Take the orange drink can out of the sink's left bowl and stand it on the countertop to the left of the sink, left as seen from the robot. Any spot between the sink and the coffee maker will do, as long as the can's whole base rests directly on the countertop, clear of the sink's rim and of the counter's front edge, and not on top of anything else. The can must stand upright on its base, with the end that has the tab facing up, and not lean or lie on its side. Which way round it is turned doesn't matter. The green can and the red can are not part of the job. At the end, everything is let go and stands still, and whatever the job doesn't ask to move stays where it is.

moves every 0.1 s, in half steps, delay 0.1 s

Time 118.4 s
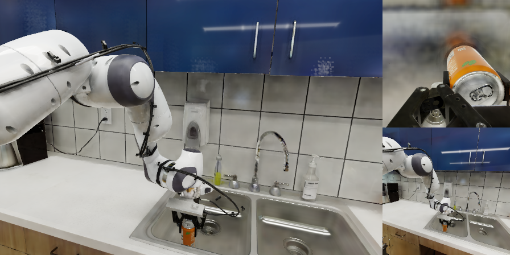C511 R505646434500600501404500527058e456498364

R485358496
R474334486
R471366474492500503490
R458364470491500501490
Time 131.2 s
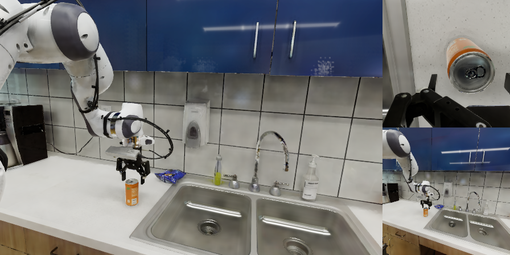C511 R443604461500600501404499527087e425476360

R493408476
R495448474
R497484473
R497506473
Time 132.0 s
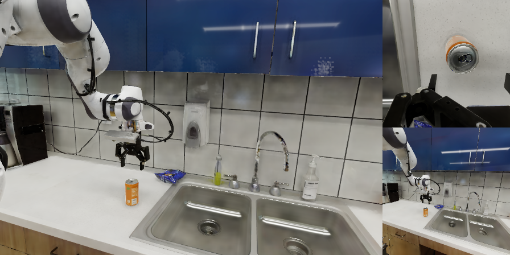C511 R442593459500600500404500527087e425470355

R496496491
R497492495
R501492497
R502494499
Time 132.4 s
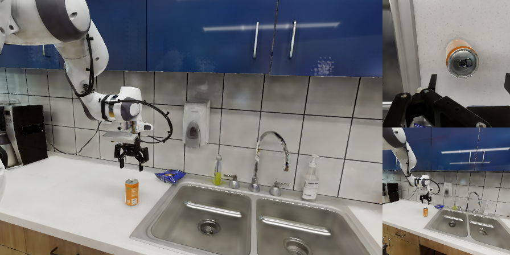C511 R442592458500600499404500527087e425470354

hold
hold
hold
hold
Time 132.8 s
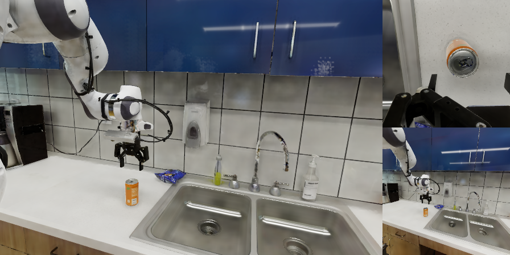C511 R442592458500600499404500528087e424469354

hold
hold
hold
hold
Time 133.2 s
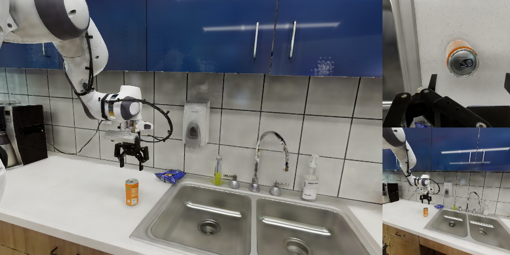C511 R442592458500600499404500528087e424469354

hold
hold
hold
hold
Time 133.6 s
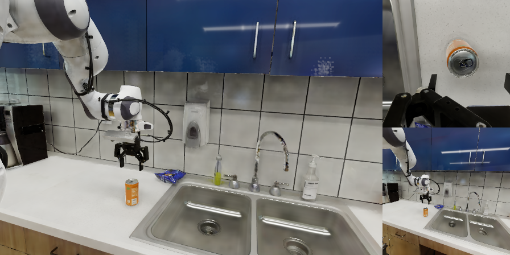C511 R442592458500600499404500528087e424469354

hold
hold
hold
hold
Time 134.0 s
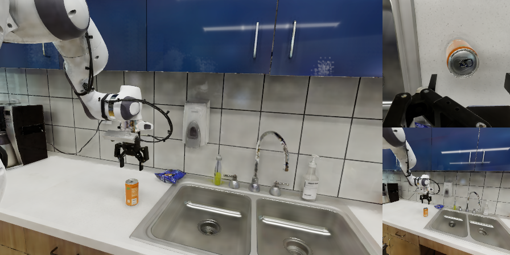C511 R442592458500600499404500528087e424469354

done
